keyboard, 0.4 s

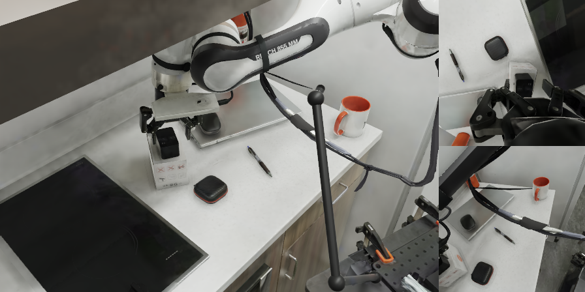R -119 661 796, -9 99 5, -95 -7 -32, 76. Camera 812, 0 65 76, 100 0 0

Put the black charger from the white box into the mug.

> x1
